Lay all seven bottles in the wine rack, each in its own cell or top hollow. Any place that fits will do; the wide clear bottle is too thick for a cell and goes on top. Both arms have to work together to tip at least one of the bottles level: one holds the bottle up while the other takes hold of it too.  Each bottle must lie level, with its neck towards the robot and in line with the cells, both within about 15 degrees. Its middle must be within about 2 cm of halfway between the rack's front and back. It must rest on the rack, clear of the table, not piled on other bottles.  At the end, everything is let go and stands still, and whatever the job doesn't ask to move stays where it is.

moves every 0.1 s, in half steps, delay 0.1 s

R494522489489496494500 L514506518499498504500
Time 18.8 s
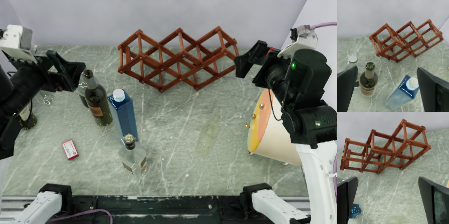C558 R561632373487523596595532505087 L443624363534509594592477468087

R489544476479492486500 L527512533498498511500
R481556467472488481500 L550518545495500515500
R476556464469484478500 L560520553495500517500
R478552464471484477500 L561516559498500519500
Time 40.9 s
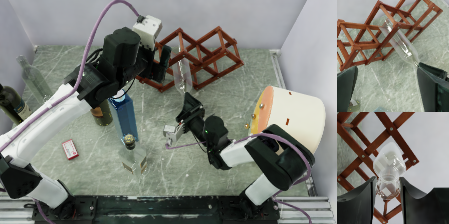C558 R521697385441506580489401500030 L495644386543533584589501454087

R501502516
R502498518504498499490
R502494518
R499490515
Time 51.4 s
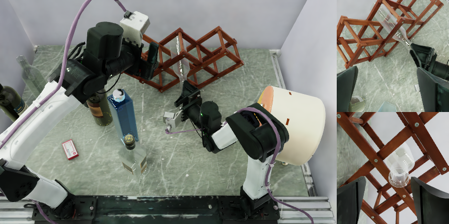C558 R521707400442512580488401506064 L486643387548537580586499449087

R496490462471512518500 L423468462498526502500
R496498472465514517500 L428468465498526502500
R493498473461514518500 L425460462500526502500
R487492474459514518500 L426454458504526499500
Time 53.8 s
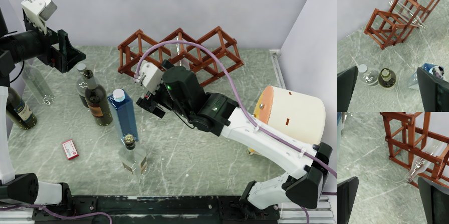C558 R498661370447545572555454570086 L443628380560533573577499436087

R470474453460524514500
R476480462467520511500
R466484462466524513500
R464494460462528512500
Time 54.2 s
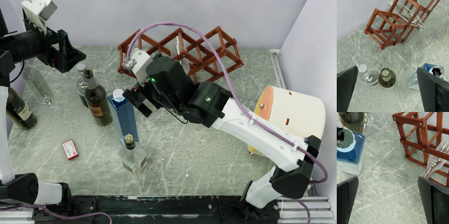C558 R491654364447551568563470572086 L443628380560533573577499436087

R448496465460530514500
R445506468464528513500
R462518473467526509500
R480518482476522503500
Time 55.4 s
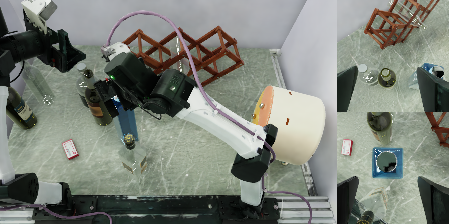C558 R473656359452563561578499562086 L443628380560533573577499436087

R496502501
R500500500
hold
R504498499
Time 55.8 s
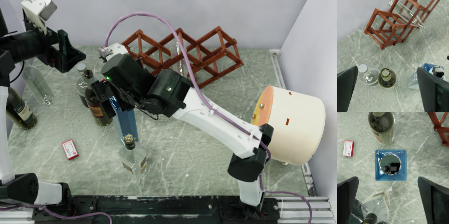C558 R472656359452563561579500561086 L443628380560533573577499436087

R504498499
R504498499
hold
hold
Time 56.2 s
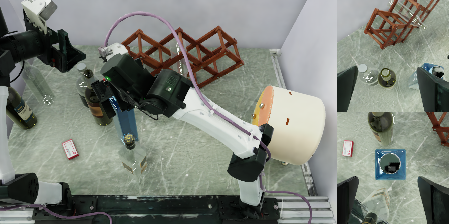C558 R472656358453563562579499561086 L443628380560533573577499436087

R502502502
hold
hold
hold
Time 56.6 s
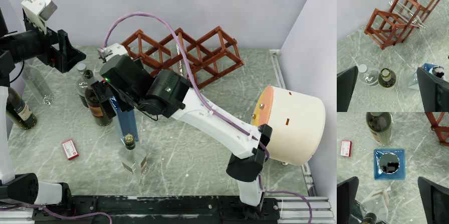C558 R473656359454563563580498560086 L443628380560533573577499436087

hold
R493520507
R486542513498496502500
R482570520
R480570522
R483528518504496511500
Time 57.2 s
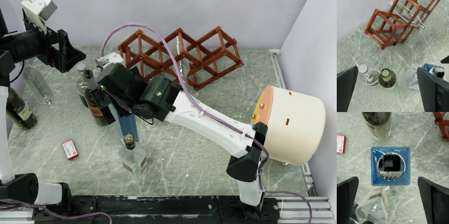C558 R471668359458568561579495560086 L443628380560533573577499436087

R484498520508496519500
R488486521508496521500
R492494520507496517500
R496500519505496513500
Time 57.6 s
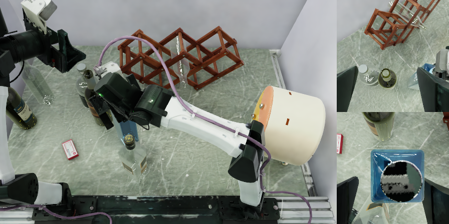C558 R468676360457567561579495561086 L443628380560533573577499436087

R496496519505496513500
R497494517504496511500
R499492515504498511500
R500490512502498512500
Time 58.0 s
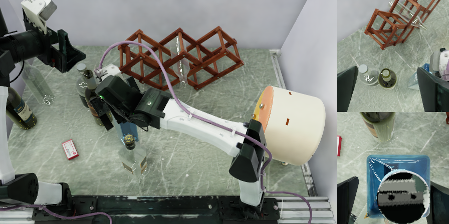C558 R467679362457566561579496561086 L443628380560533573577499437087

R500492512502498510500
R502494512502498510500
R502490512502498510500
R504490511502498510500
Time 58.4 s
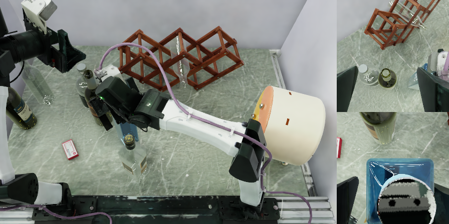C558 R467681362456565561579496561086 L443628380560533573577499437087

R506484509502496508460
R506480509502496508460
R505480507502496508460
R505482503502496508460
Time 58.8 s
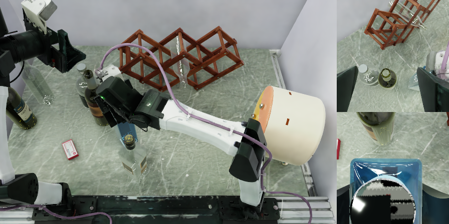C558 R467682363456565562579496561058 L443628380560533573577499437087

R504482501502496508460
R502482502502496508460
R498482500501498506490
R498482498
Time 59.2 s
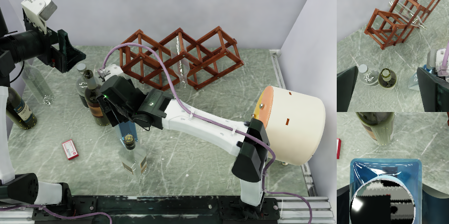C558 R468682364454565561579498562058 L443628380560533573577499437087

R498482498
R498482498
R498482498
R498482500
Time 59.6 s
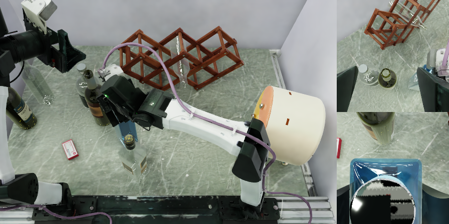C558 R468682364454565560578498562058 L443628380560533573577499437087

R498482500
R498484500
R498484500
R498484500
R496484503
R496484503
R497484505505502505490
R497484505
R494458509508502509490
R491434514511502514490
R498394519521500514490
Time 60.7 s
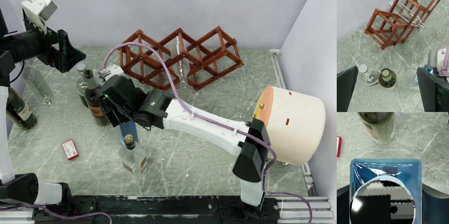C558 R468681363454565560578498562058 L443628380560533573577499437087

R502366520529496513490
R524364520539490500490
R545370520547486489490
R561386518553484477490
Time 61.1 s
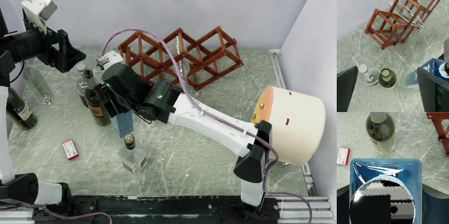C558 R468665365448557564576496565058 L443628380560533573577499437087

R565400520555484469490
R560410523556484466490
R555414528556486464490
R547416531556486466490
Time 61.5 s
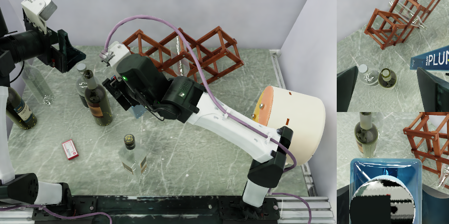C558 R477650365447548570568474569058 L443628380560533573577499437087

R544418534558486466490
R536420538558486466490
R529420543559486468490
R517424554561486469490
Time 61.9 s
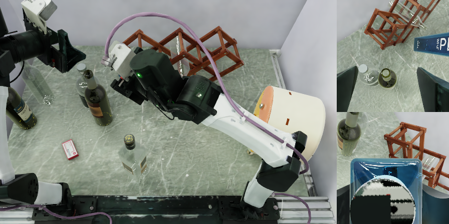C558 R484640366446541574555451567058 L443628380560533573577499437087

R509428564562486471490
R498436574564484471490
R489442576564482473490
R479448578564478473490
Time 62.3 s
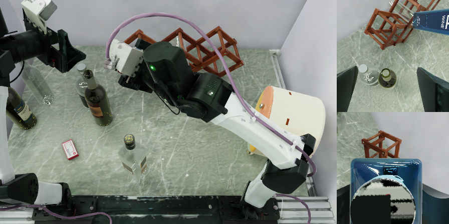C558 R488632371445531578542430558058 L443628380560533573577499437087

R473450577565474477490
R469452578567472478490
R469452578570470482490
R474452575575468485490
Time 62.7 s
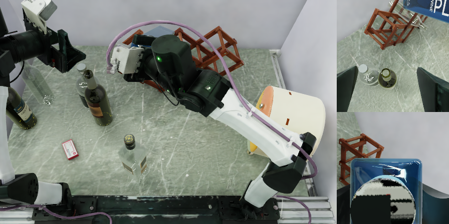C558 R488631381441524577526415546058 L443628380560533573577499437087

R478450572577468489490
R483452567580464490490
R488448562582464494490
R495456558585458495490
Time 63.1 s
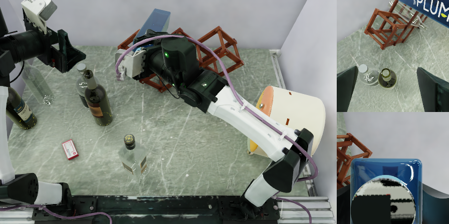C558 R488637392434518573510406533058 L443628380560533573577499437087

R500462553585456497490
R496448533574462502490
R497452527566464505490
R493460524560466506490
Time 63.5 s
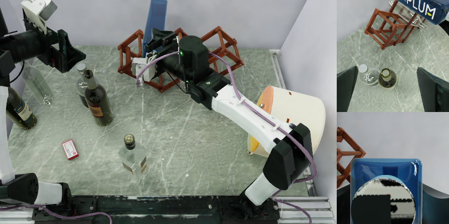C558 R493645402426513566500402520058 L443628380560533573577499437087

R494480530556464507490
R496494531549470502490
R500506539539478502490
R497510537535482501490
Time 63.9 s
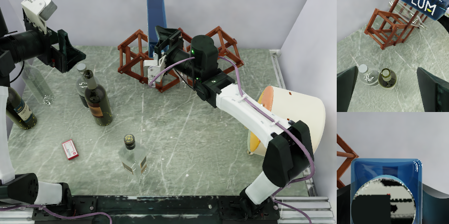C558 R495646405419506558501401511058 L443628380560533573577499437087

R496508531531484502490
R495502525531486502490
R495494524533488502490
R494490522533490504490
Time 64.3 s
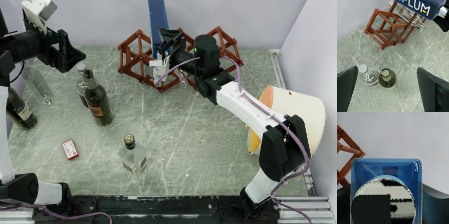C558 R497652410417508555499401513058 L443628380560533573577499437087

R494488522533490504490
R494488522533492504490
R496490523531492502490
R496494523531492502490
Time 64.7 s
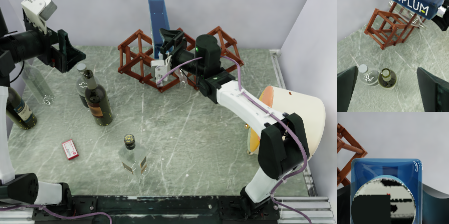C558 R498654411417508555499401514058 L443628380560533573577499437087

R496490521531492502490
R493488518531492502490
R491484514533492502490
R488480513533492504490
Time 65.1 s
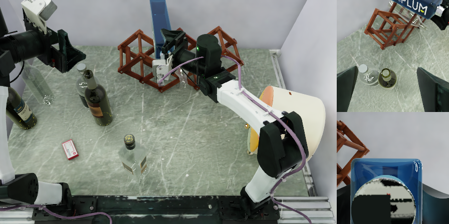C558 R499655412417509555499401515058 L443628380560533573577499437087

R488480513533492504490
R488480513533492504490
R490478510531492502490
R493470507529496504490
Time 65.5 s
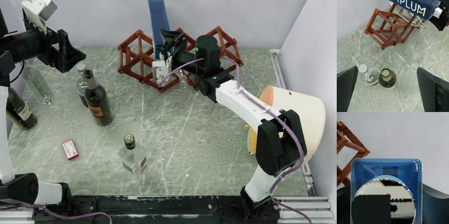C558 R498657413416509554498401513058 L443628380560533573577499437087

R498454502528498507490
R500438500529500511490
R502434498527500511490
R502442498520500510490
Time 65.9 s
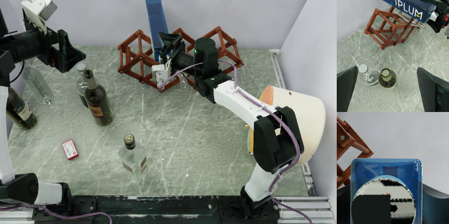C558 R497660414415508552496400508058 L443628380560533573577499437087

R502456500514500509490
R504466499509502506490
R504468499507502507490
R502468500507502507490
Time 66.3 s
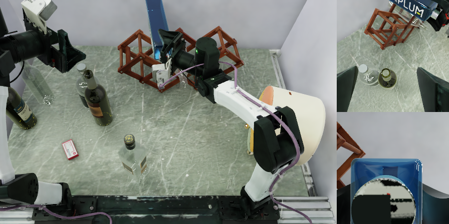C558 R497657414415505552497400504058 L443628380560533573577499437087

R502470500507502507490
R504478501512504508490
R507486503516506509490
R509508504518506509490
R509534504516508507490
R509558506511508506490
R508572511509510504490
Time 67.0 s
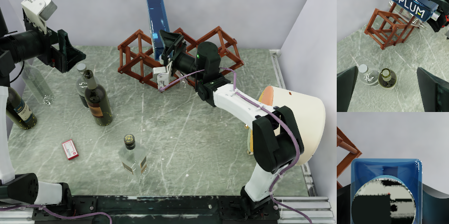C558 R497657414415499552500400498058 L443628380560533573577499437087

R505584515507510503490
R503588516504508501490
R502568512504506501490
R502556508504506499490
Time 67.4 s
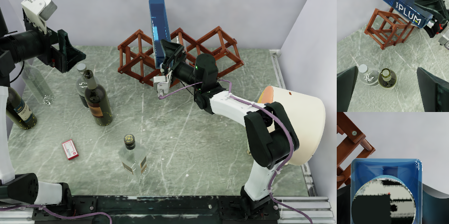C558 R499669414416499555500400497058 L443628380560533573577499437087

R501542504504504501490
R501526504507504503490
R501530504504504501490
R499538504
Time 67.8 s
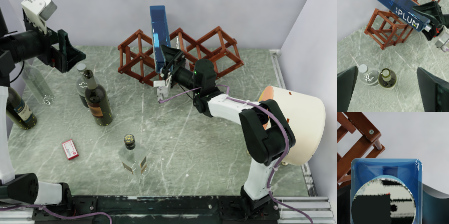C558 R499674414417499555500400497058 L443628380560533573577499437087

R499542504
R499548504495502497490
R500550502493502495490
R500548500493502495490
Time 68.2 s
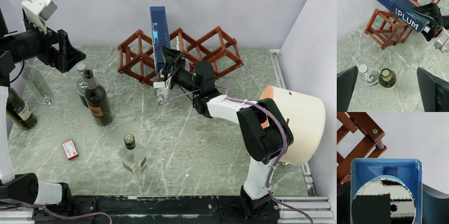C558 R499676415417498555500400497058 L443628380560533573577499437087

R500550500491502496490
R500554500489502496490
R500550502489502496490
R498548502491502496529
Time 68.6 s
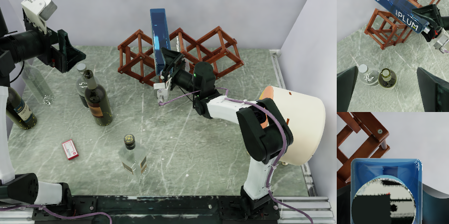C558 R499677414417499555500400498058 L443628380560533573577499437087

R498546502491502496529
R498546502491502496527
R499564504480502494500
R499576504474502493500
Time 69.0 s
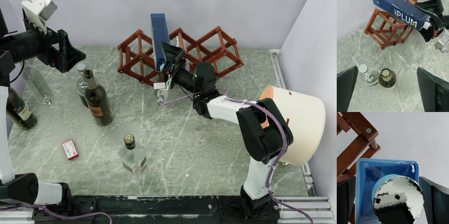C558 R499673414417493555501400490086 L443628380560533573577499437087

R497580505472502491500
R497580505474502491500
R499578504474502491500
R498570502476502493500
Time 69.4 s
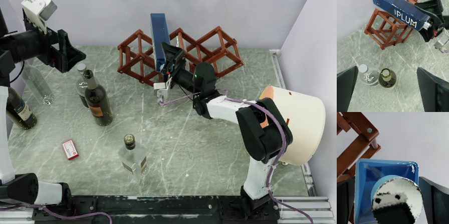C558 R499675415417495556501400492086 L443628380560533573577499437087

R500554500480502494500
R498532498487500496500
R500532498487500496500
R500532498487498496500
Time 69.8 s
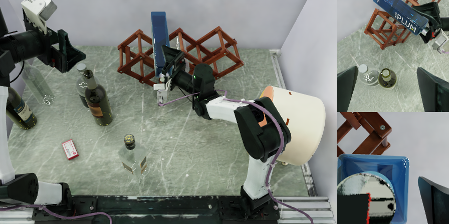C558 R500678415418498557500400496086 L443628380560533573577499437087

R500530498489498496500
R500522498493498497500
R497512496
R498510498
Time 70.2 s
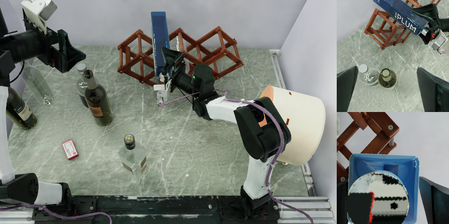C558 R500681415418501557499400500086 L443628380560533573577499437087

R498508498
R500508500
R498508500
R500506500
R500506500
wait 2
